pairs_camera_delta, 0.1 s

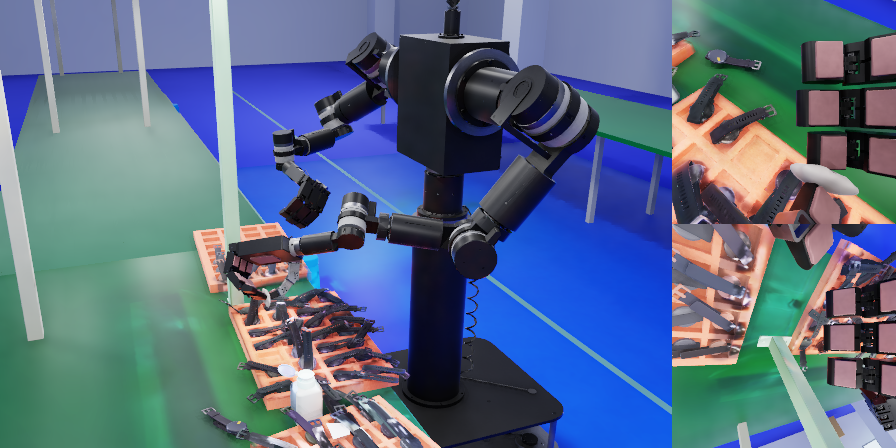R -108 -5 2178, 53 84 -11, -41 14 -90, 45, tips -26 92 160, -31 136 163, -36 158 141, -33 178 115. L -198 195 1766, -13 65 75, 91 -23 35, 8, tips -18 -99 158, -31 -110 131, -40 -124 103, -38 -141 78. Camera 945, 0 -94 -34

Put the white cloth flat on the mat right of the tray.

R: position x=+0 y=+0 z=+0 grip=-1 thumb thumb_x=+0 thumb_y=+0 thumb_z=+0 middle middle_x=+0 middle_y=+1 middle_z=+1 | L: position x=+3 y=-4 z=+10 rotation rx=+0.0 ry=+0.9 rz=+0.3 grip=-1 thumb thumb_x=+0 thumb_y=+0 thumb_z=+0 index index_x=+0 index_y=-1 index_z=+1 middle middle_x=+0 middle_y=+0 middle_z=+0 ring ring_x=+0 ring_y=+0 ring_z=+0
